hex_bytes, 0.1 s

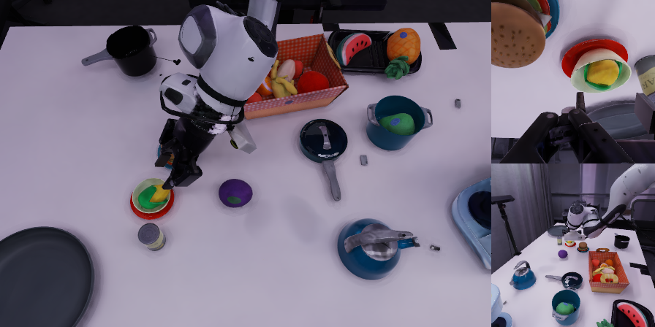R -165 621 290, -55 78 -30, 39 -7 -92, 54. Camera 721, 0 89 45, 100 0 0

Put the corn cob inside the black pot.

8017FB89180080080062C
